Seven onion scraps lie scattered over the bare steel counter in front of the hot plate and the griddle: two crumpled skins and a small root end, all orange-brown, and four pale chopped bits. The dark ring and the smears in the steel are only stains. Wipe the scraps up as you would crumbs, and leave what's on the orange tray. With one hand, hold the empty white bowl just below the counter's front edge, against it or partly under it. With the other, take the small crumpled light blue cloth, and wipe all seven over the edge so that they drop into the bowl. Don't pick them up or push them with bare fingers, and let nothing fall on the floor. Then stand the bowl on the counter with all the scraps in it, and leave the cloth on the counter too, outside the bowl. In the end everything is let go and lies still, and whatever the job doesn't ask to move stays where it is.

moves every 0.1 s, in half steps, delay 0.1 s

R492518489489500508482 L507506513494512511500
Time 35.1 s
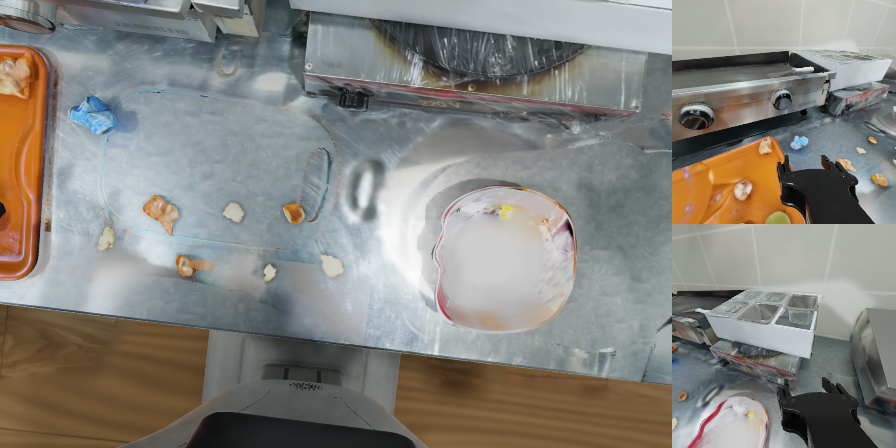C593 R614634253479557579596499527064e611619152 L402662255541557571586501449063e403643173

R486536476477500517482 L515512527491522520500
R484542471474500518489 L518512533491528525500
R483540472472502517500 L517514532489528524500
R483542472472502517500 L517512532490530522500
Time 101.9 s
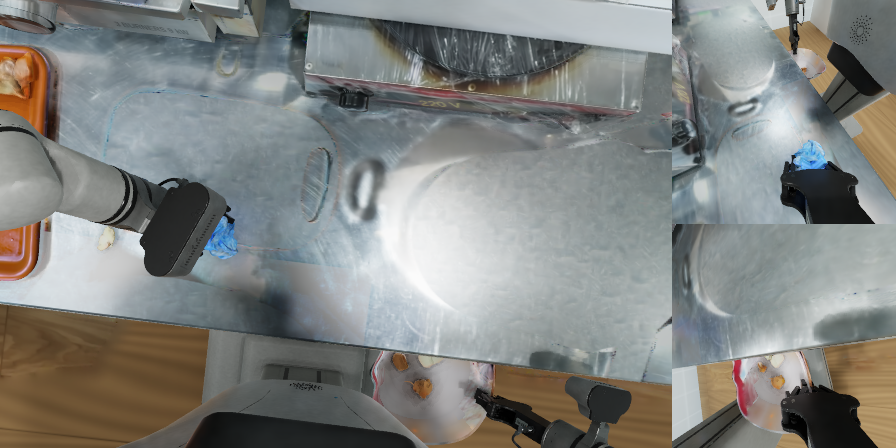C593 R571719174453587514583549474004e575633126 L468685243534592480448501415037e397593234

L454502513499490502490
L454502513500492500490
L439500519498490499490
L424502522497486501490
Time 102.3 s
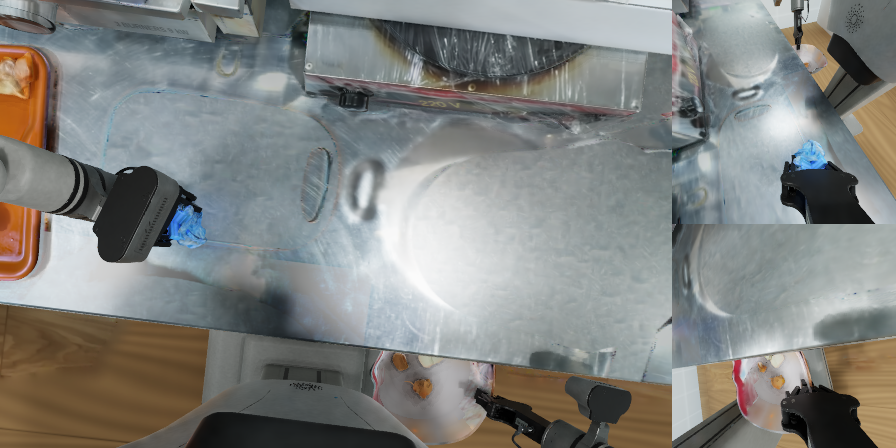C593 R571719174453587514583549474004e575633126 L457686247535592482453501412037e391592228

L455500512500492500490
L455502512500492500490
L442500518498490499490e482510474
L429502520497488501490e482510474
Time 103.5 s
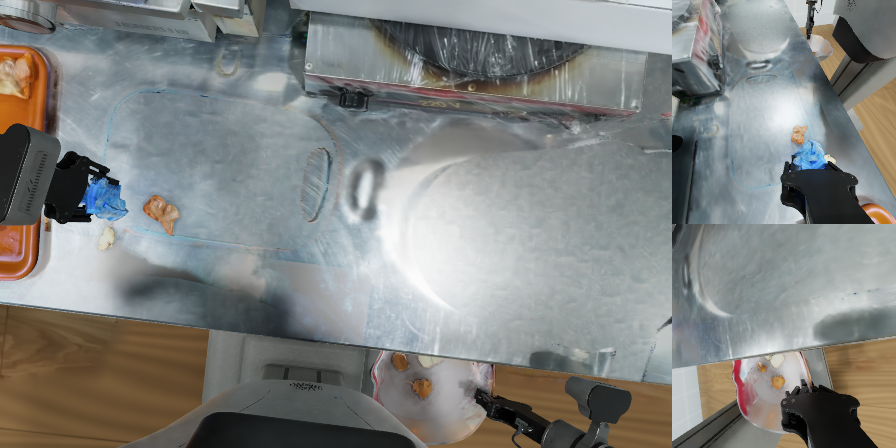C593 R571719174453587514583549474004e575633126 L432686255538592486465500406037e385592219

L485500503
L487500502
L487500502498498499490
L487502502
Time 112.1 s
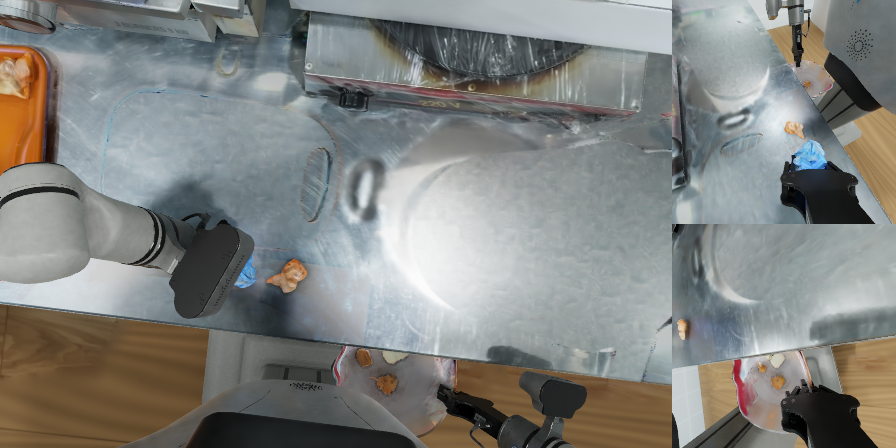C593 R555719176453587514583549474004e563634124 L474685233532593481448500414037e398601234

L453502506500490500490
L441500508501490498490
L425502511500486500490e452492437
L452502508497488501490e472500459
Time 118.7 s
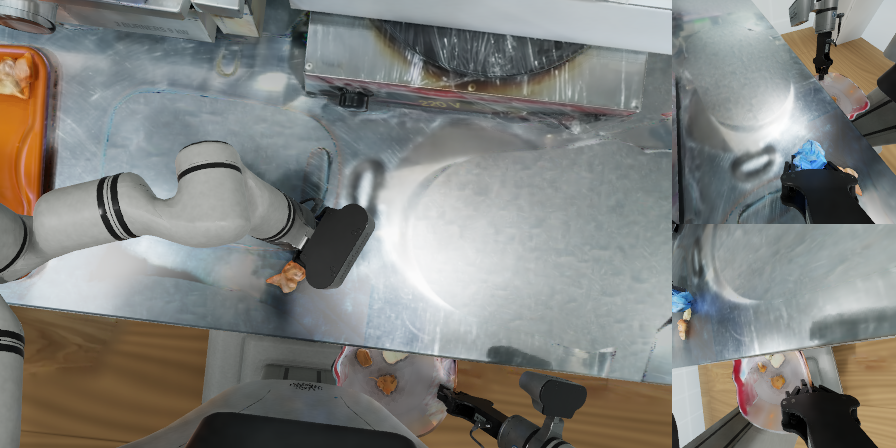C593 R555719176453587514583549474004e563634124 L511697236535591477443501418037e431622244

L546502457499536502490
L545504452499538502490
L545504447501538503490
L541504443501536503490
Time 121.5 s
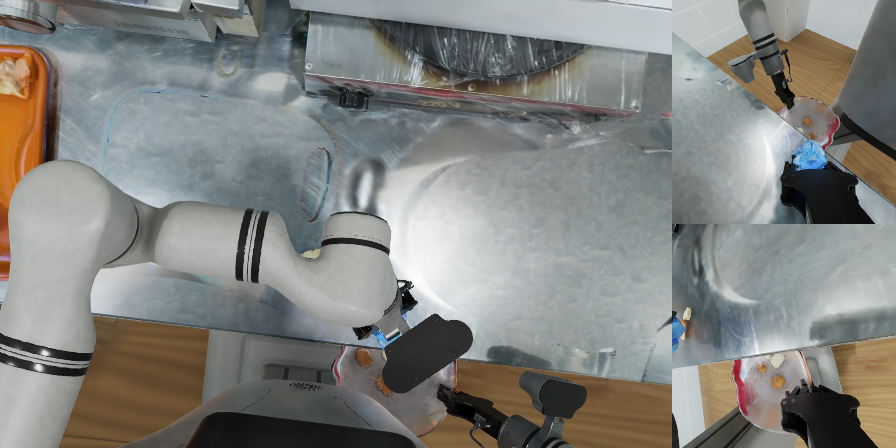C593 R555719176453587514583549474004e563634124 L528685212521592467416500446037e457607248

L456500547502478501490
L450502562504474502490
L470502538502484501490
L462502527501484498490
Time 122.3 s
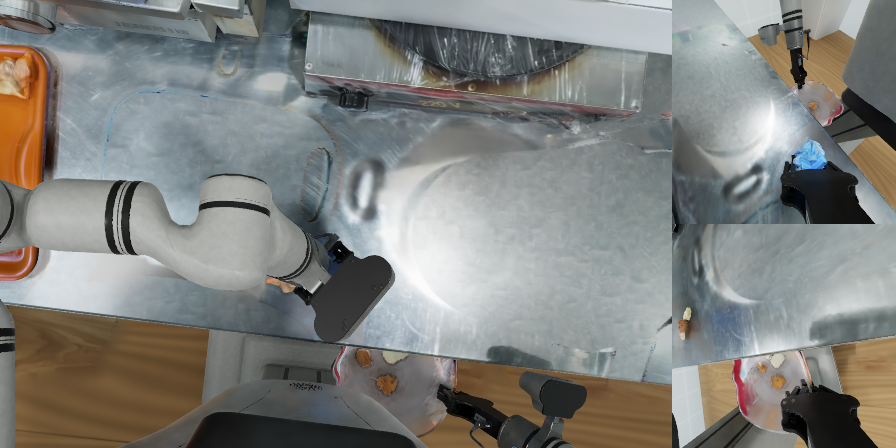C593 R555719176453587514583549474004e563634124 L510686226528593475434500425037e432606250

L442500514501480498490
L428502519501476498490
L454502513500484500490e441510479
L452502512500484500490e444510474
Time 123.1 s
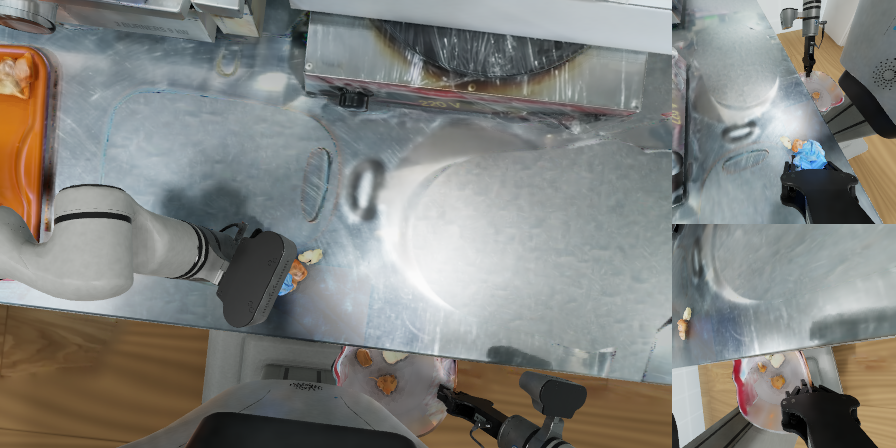C593 R555719176453587514583549474004e563634124 L487686230535592482455500411037e406606240

L462500507499488497490
L462502507500488500490
L470500504500490500490
L477500504501492498490e475504475
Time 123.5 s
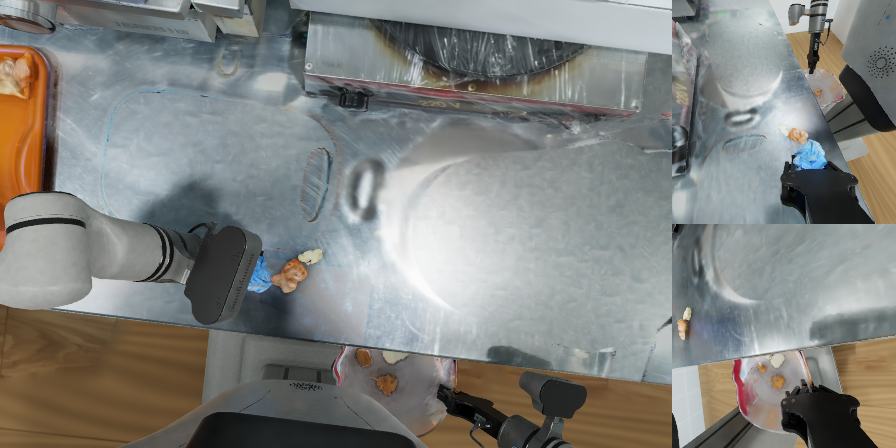C593 R555719176453587514583549474004e563634124 L480686231537592485462500407037e398605234

L480500503498492499490e479506477
L483502502
L486502504500496500490
L487502502
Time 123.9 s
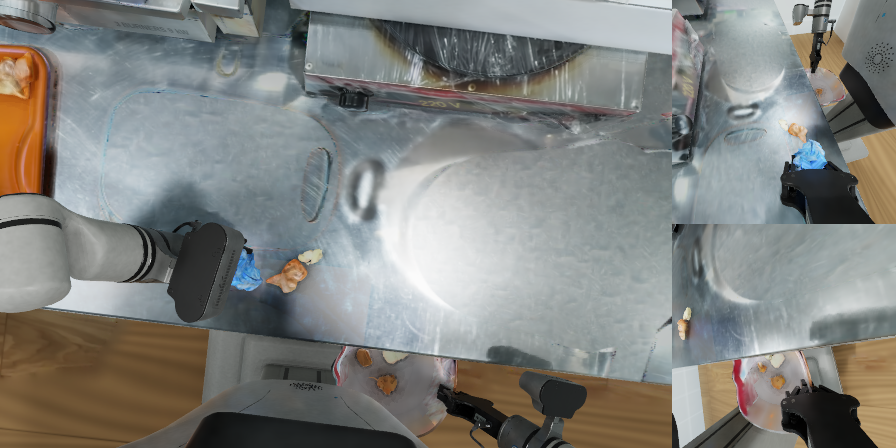C593 R555719176453587514583549474004e563634124 L477686231538591486466500406037e394605230

L487500502500496500490
L489500503
L490500501500496500490
L495500502
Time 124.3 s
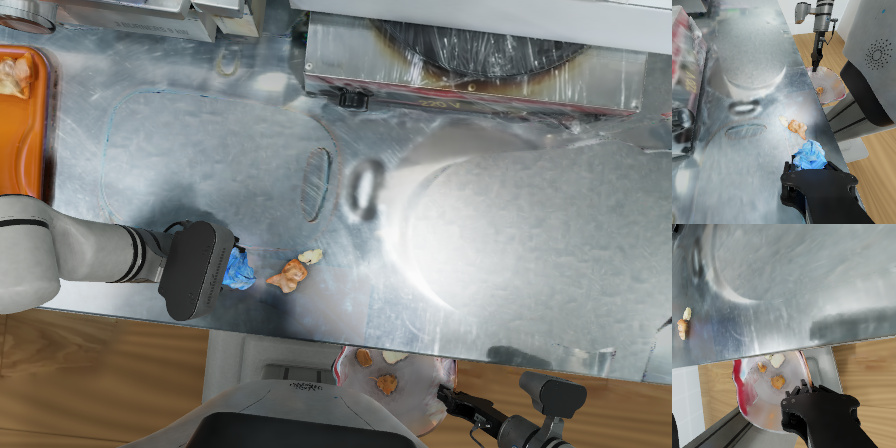C593 R555719176453587514583549474004e563634124 L475686232538591487468499405037e392605228

hold
hold
hold
L508526490501492498490
L517552477500484500490
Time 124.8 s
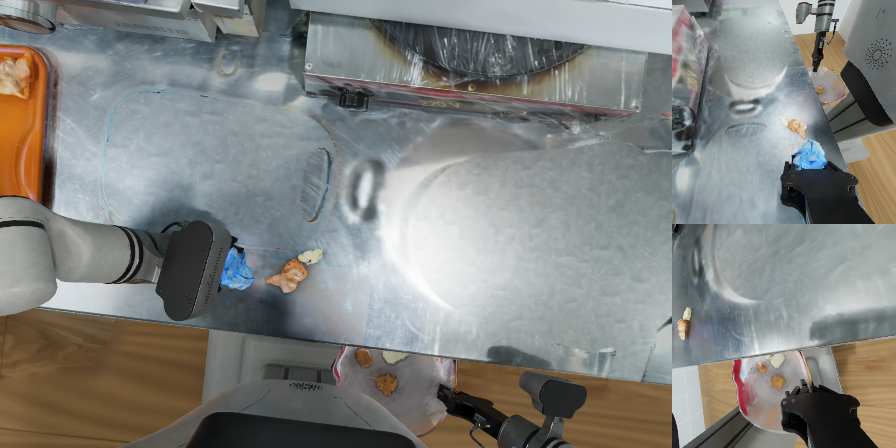C593 R555719176453587514583549474004e563634124 L474687232539591488470500404037e392605227

L518548471500488500490
L537528482
L553522483
L567510482
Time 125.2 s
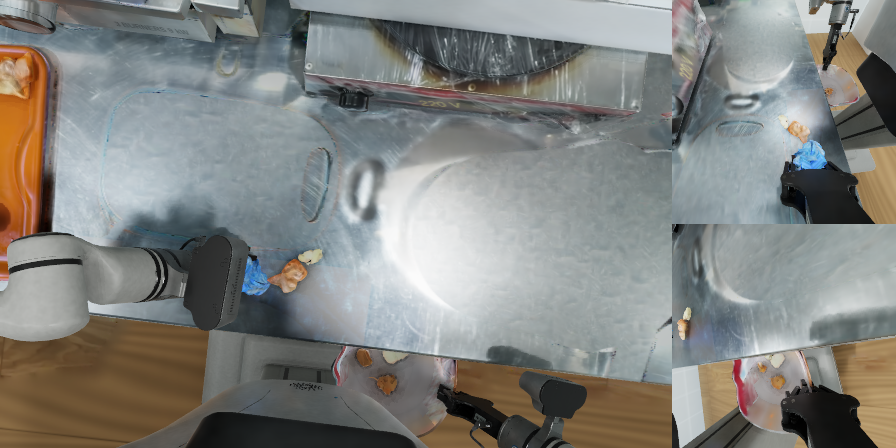C593 R555719176453587514583549474004e563634124 L480695227539592491478500402037e395614227

L570502484
L546500491e544532520
L545500488500506500490e548532517
L560502487
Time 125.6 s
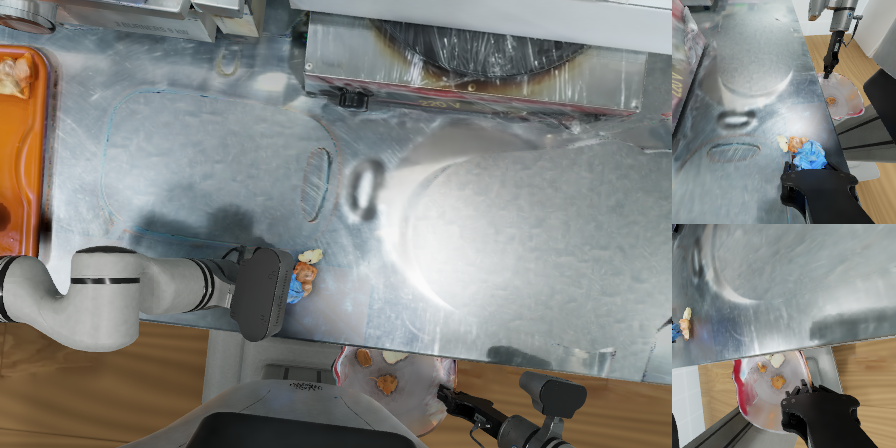C593 R555719176453587514583549474004e563634124 L491696225539591491477500403037e406621234

L568498485501506498490
L562500482501522498490
L566500479500532500490
L547498485500522500490
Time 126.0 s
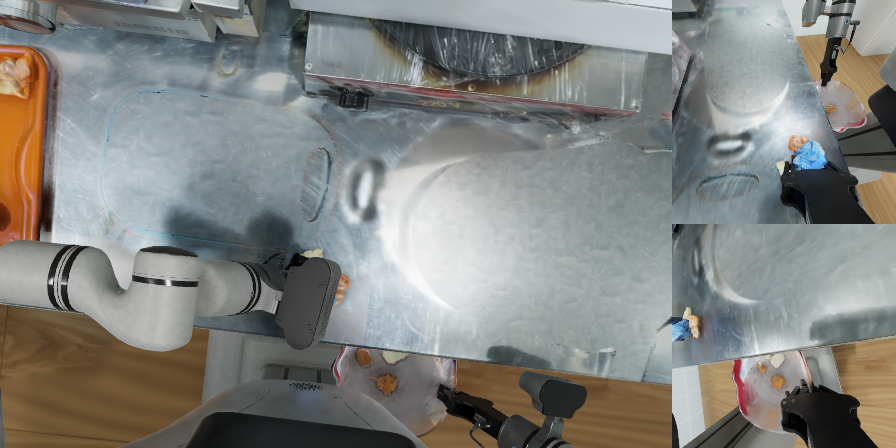C593 R555719176453587514583549474004e563634124 L504696222539591487468500405037e419625239

L544498478500524500490
L553500474500532500490
L560498467500538500490
L556498465500538500490e581502506
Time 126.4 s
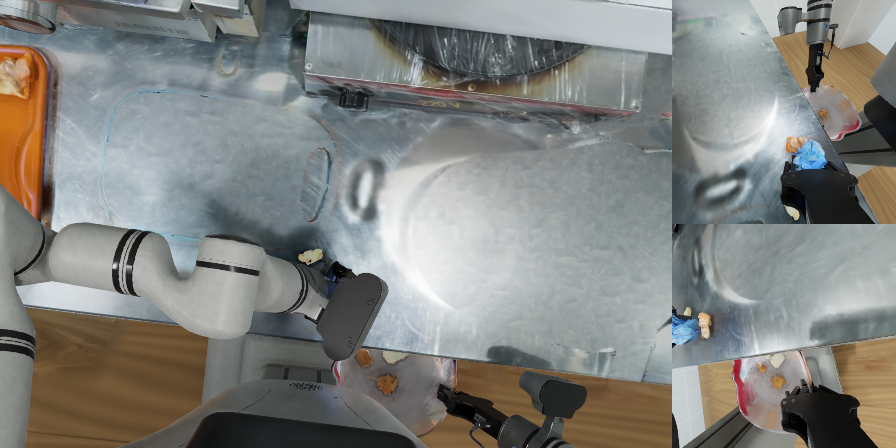C593 R555719176453587514583549474004e563634124 L515696218535591479449500414037e434624243

L552498460500536500490e579502498
L547498455500536500490
L547498453500538500490
L546498450499536502490
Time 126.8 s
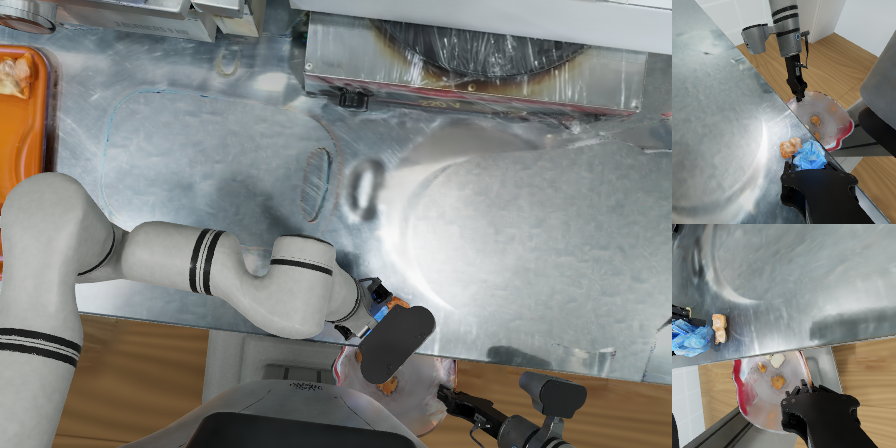C593 R555719176453587514583549474004e563634124 L525696210528591471428501431037e450623243

L543498444497536501490
L538498439496536498490
L534498434491530495490e554486484
L533496432485524494490e542490486
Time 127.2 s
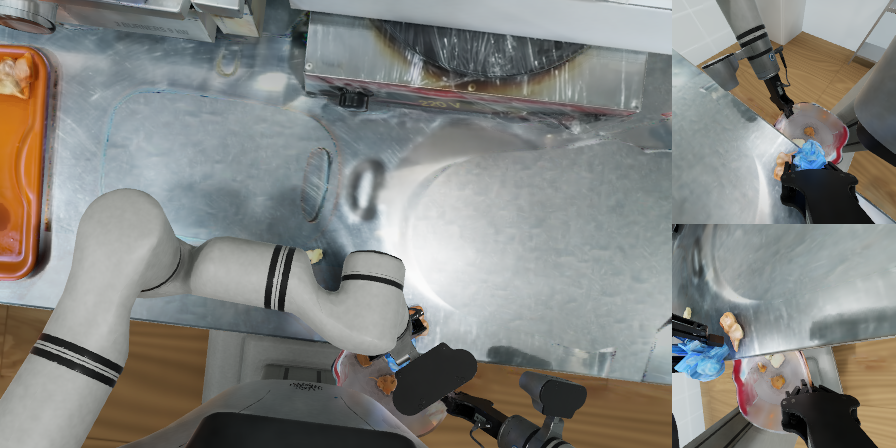C593 R555719176453587514583549474004e563634124 L534696199521590462412500452037e464621240

L529488443485512494490
L523480446485502494490
L498466504500500500490
L475454554515500506490e491436534
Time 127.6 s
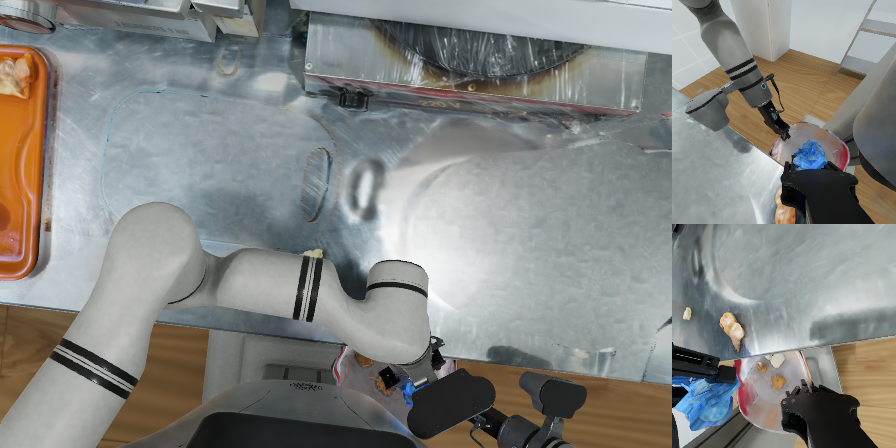C593 R555719176453587514583549474004e563634124 L539692189521586453409499458037e469620239

L467466576517496507490e480436537
L466482570513492505490
L463490567512490507490
L477494542507494504490
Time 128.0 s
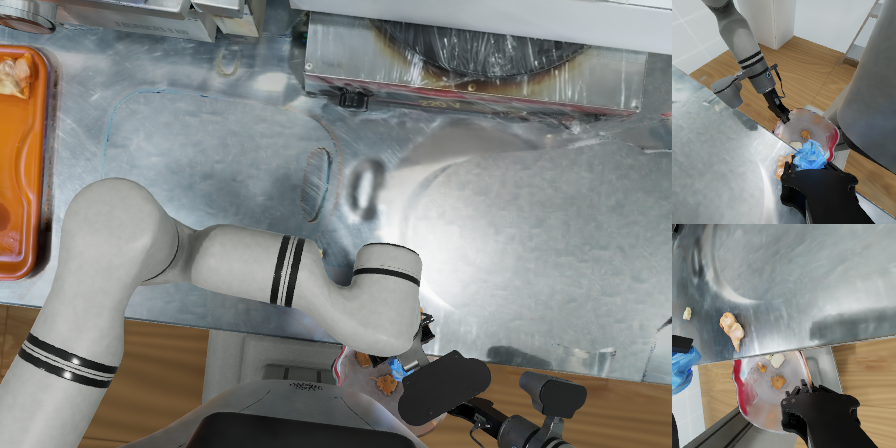C593 R555719176453587514583549474004e563634124 L533686202519591462411500454037e465611244

L475500541504488502490
L467502552504480502490
L462502566504476502490
L477500542502486501490
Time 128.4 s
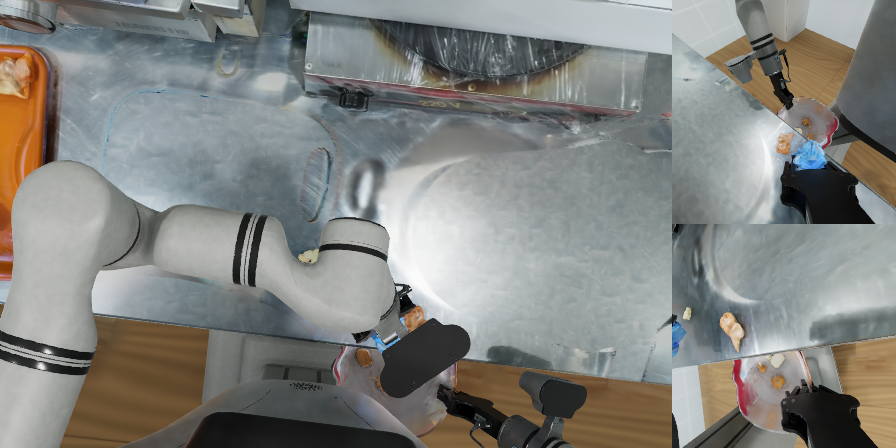C593 R555719176453587514583549474004e563634124 L527685212521592467417500445037e457609248

L472502539502486501490
L459502546502480501490
L451504560502476501490
L468502537500486500490
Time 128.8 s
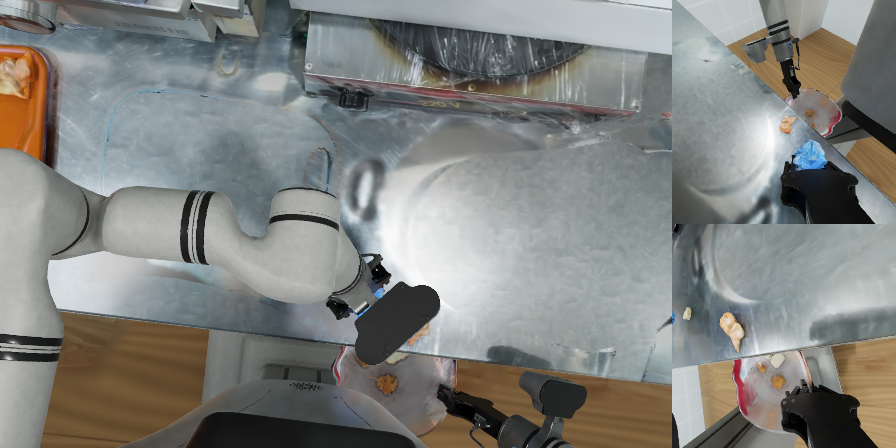C593 R555719176453587514583549474004e563634124 L520685221525592471424500435037e447609250

L465502531500486500490
L449500534500482500490
L439502544500476500490
L464500528501484498490e450510491
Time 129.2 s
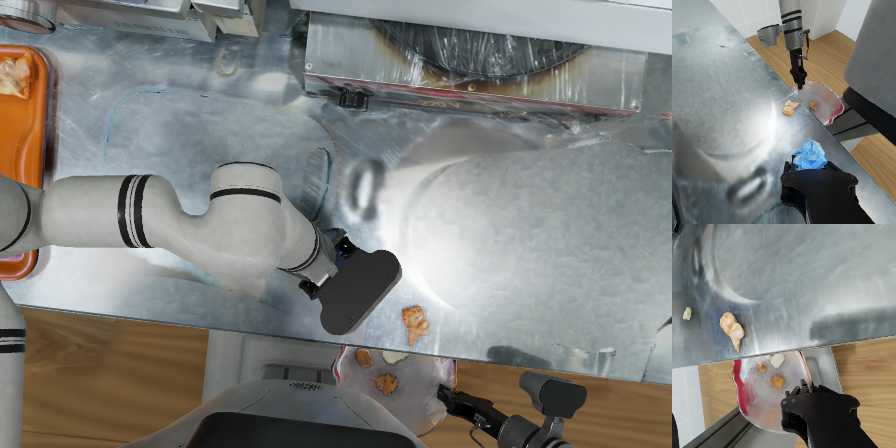C593 R555719176453587514583549474004e563634124 L511686228528592474433500426037e435609250

L460502523500486500490e450512486
L444500524498484499490
L433502530500480500490
L456502517500486500490
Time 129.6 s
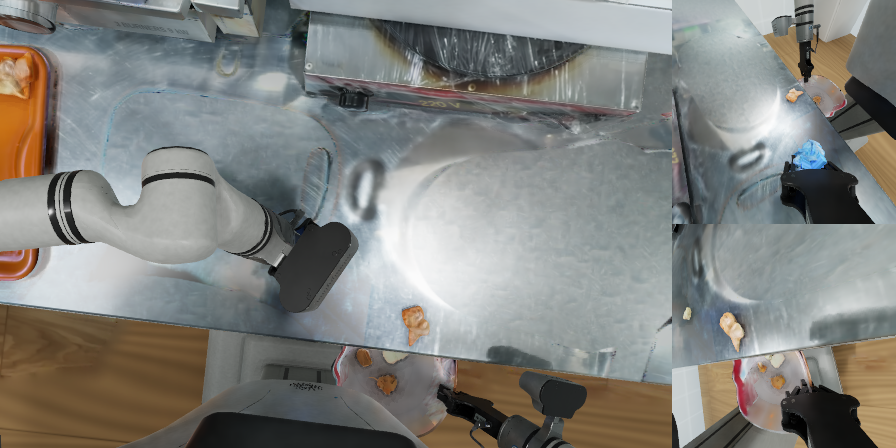C593 R555719176453587514583549474004e563634124 L501685234532592478442500418037e422610247

L465502513498490499490
L467500514499490497490
L467500514498490499490
L474500511498492499490
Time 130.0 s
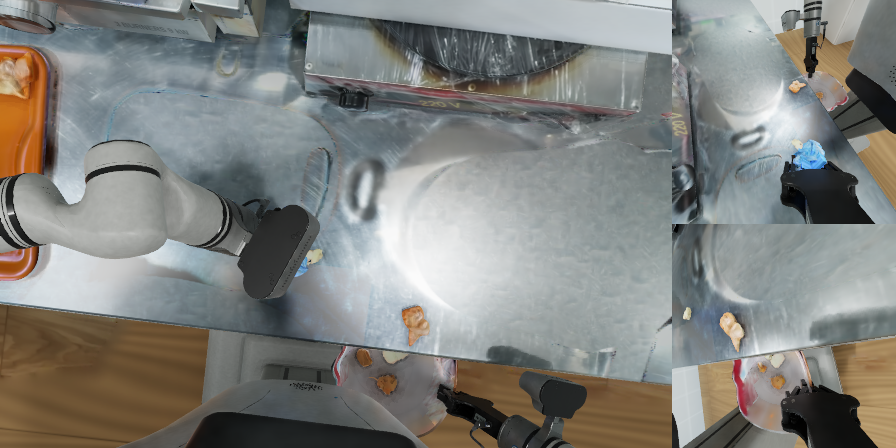C593 R555719176453587514583549474004e563634124 L493686237534592480449500414037e413610243

L479500509500494500490
L484500505500496500490
L486500504
L488500505500496500490
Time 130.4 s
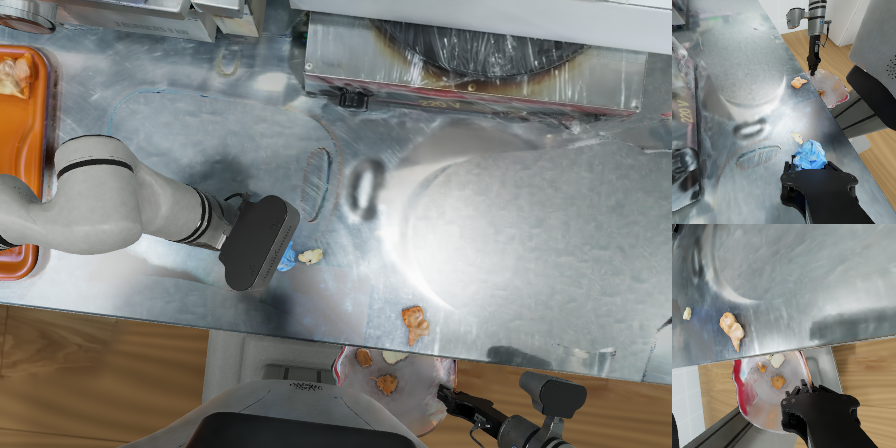C593 R555719176453587514583549474004e563634124 L489686238535592481452500412037e409609241

L491500504
L491500504500498500490e490510490
L489500503499498497490e488510489
L491502500
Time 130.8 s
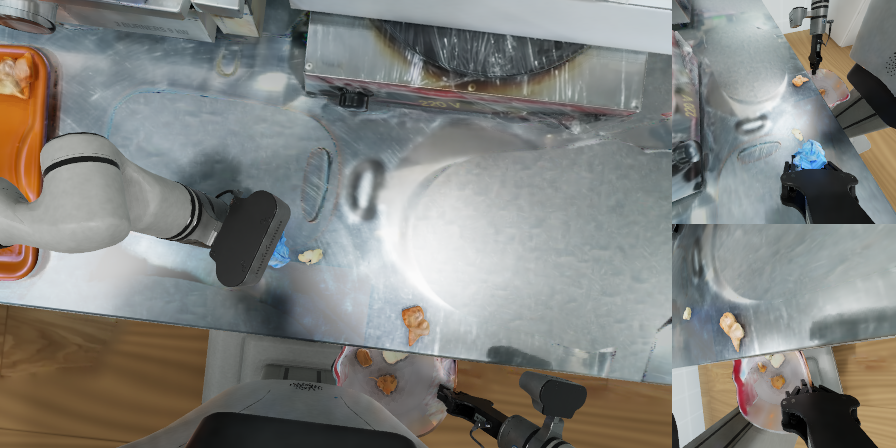C593 R555719176453587514583549474004e563634124 L487685239536591482454500411037e407610240

L495502502
hold
hold
hold
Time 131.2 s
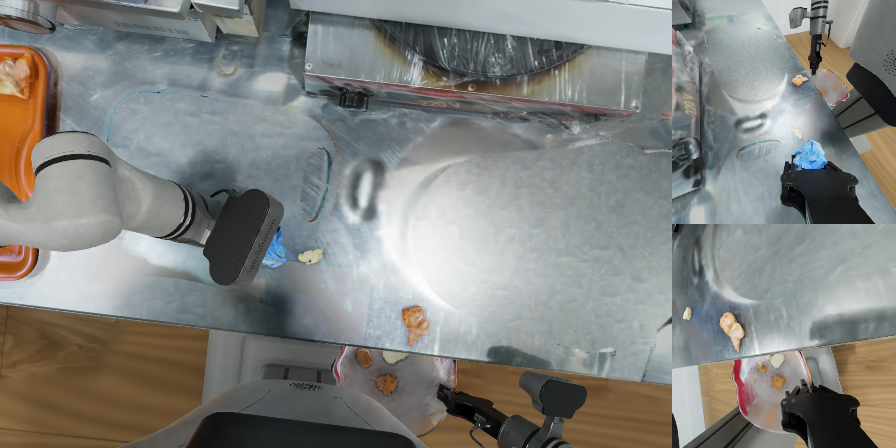C593 R555719176453587514583549474004e563634124 L486686240537591481455500411037e406611238

hold
L513526493500496500490
L526552489
L525550484499498502490
L534536484
L546532479
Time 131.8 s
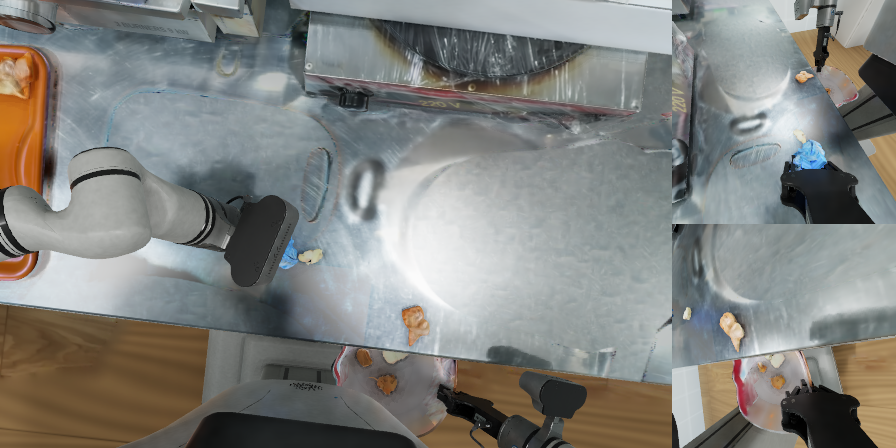C593 R555719176453587514583549474004e563634124 L490694238537591482458499409037e409616239

L558518473501504498490
L565504469501506498490
L544504474502506501490
L542504473502516501490e555518512
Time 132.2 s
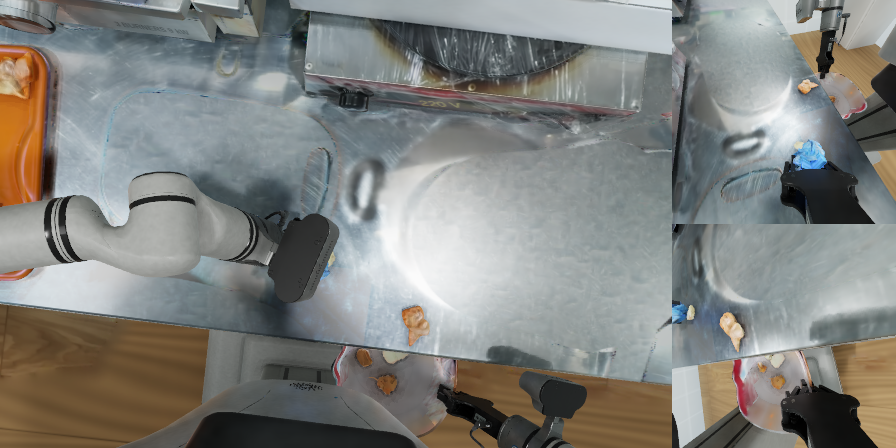C593 R555719176453587514583549474004e563634124 L502697233537591482457500410037e419620242

L554504468501528503490e574516516
L546504471499524502490
L543502467499526502490
L548504458499530502490
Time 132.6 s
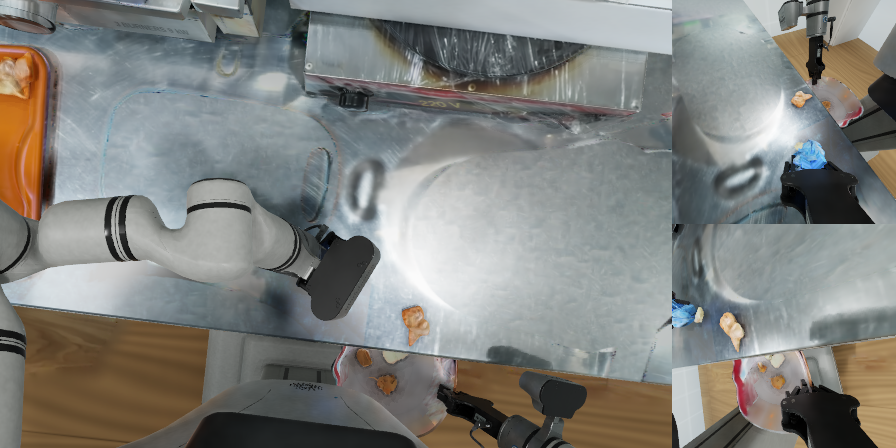C593 R555719176453587514583549474004e563634124 L512697228534591477443500418037e431622244

L537504466500522500490
L532504463501524503490
L541504454501530503490
L531502460499524502490
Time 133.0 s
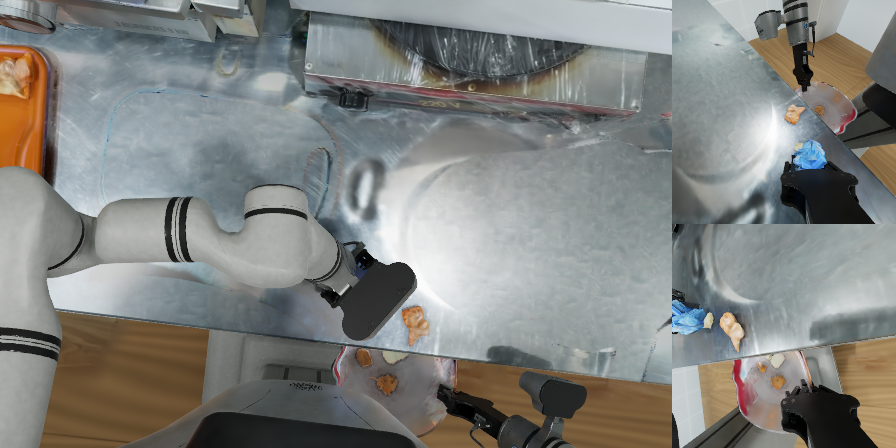C593 R555719176453587514583549474004e563634124 L521697221530591471429501429037e443622245

L525504459501524503490
L534504450501528503490
L528502454499524502490
L523504453500520500490
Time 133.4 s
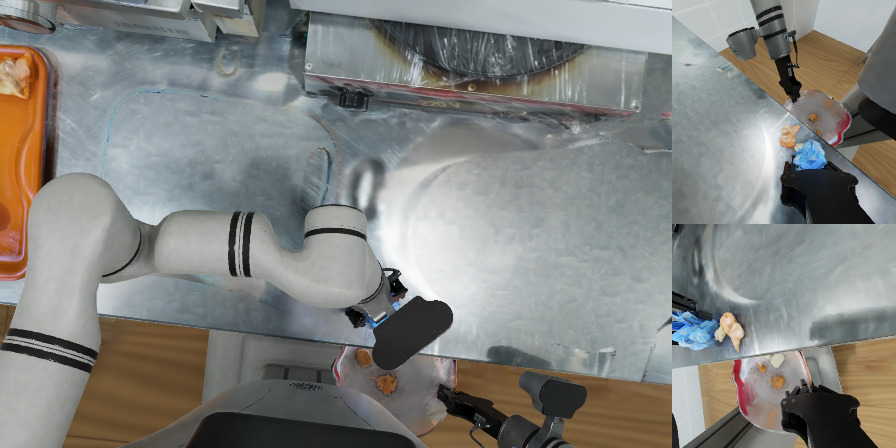C593 R555719176453587514583549474004e563634124 L528697212524591466418500443037e456621244

L529504443502522501490
L525504447501520503490
L522502448497512501490
L525502438492504498490e528490490
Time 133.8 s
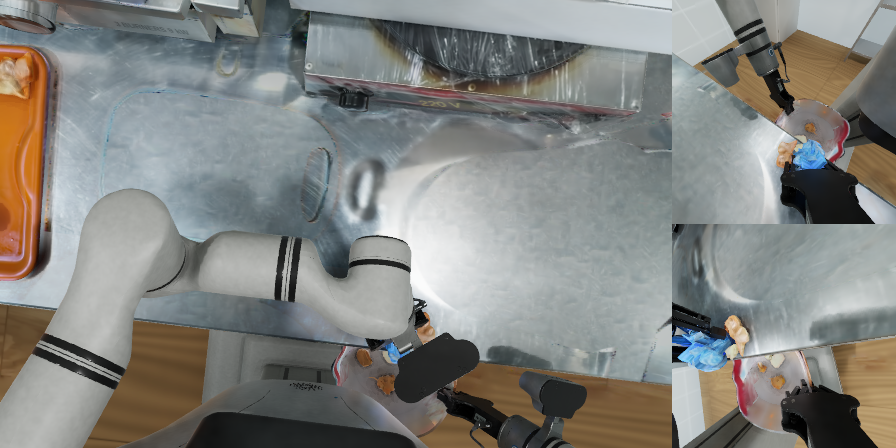C593 R555719176453587514583549474004e563634124 L534697203520591463411500454037e466620241

L515502456e517484498
L516502463493502496490
L526498448486500492490
L517498457489500494490
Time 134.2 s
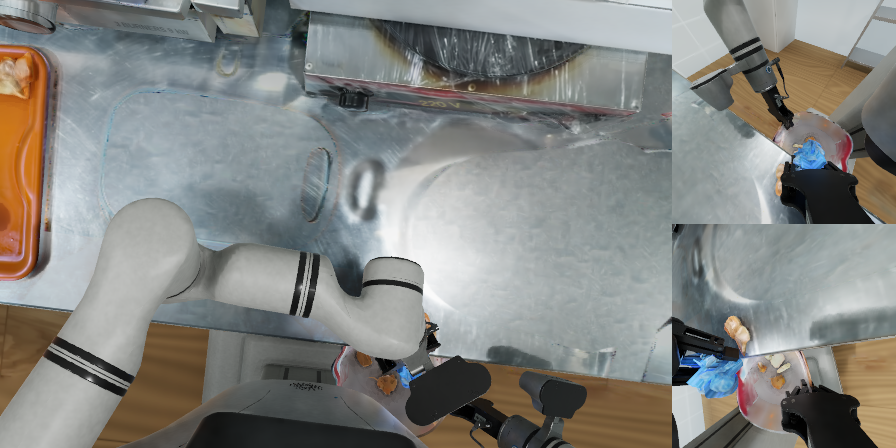C593 R555719176453587514583549474004e563634124 L539697193522588457411500455037e469619240

L498472499498500499490e501468514
L486444525504500502490e498442529
L481452551511500506490
L473474561514502508490
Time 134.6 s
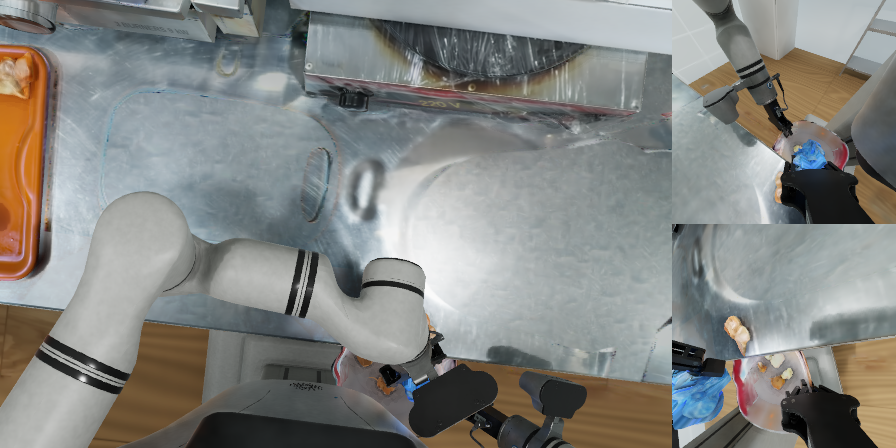C593 R555719176453587514583549474004e563634124 L539690193523587456411500454037e468614242

L470480566515502506490
L481486538510502503490
L491494541504504502490
L495498559502506501490
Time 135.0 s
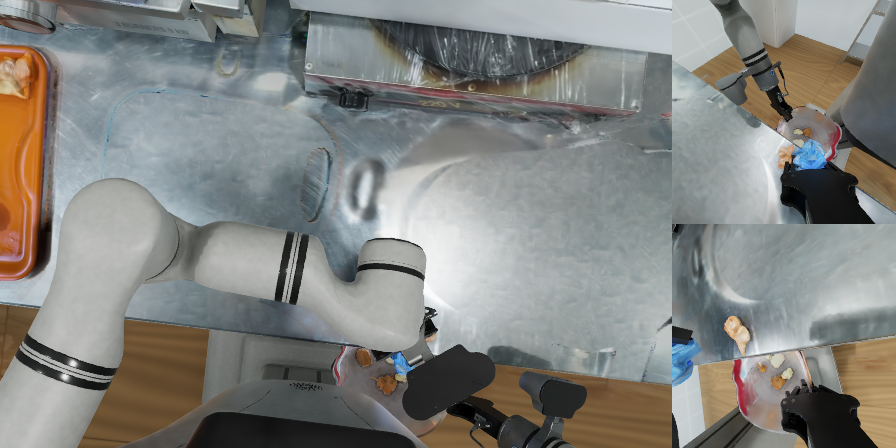C593 R555719176453587514583549474004e563634124 L534686203519591462410500456037e467608245

L496498569504502502490
L494496540
L497498530501504503490
L500500534
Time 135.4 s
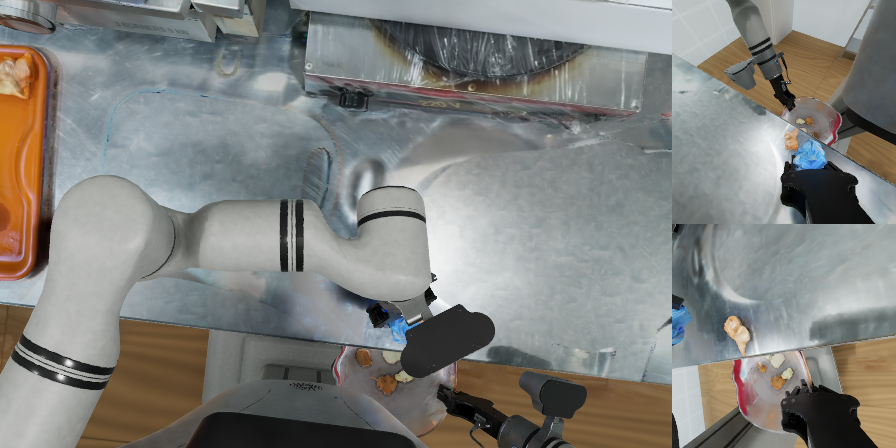C593 R555719176453587514583549474004e563634124 L533686215517591463409500458037e466607245

L500500530
L497500521500504500490
L499500518
L499500513
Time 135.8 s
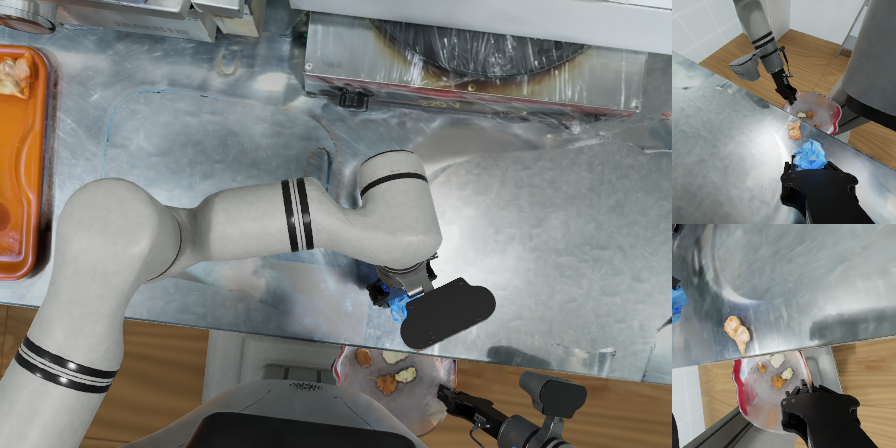C593 R555719176453587514583549474004e563634124 L533686221517591463408500460037e468606245

L500498509
L501498507
L501500507
L499500506499504502490
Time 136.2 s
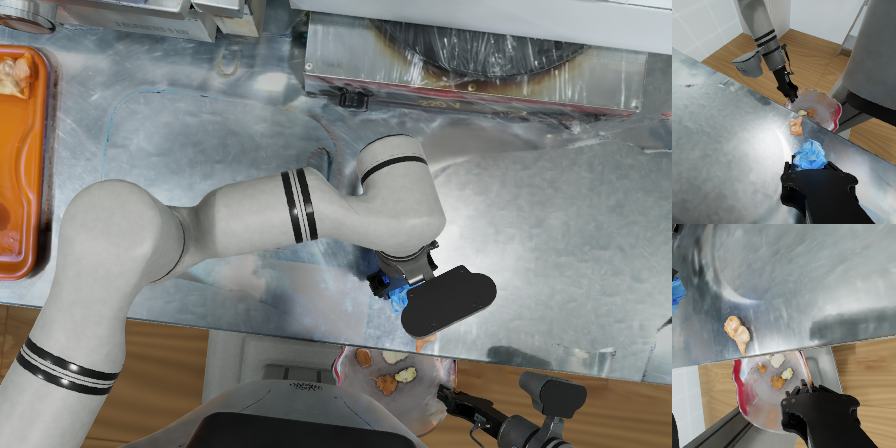C593 R555719176453587514583549474004e563634124 L533686224517591463408500460037e469606244

L499500506
L501500503
hold
hold
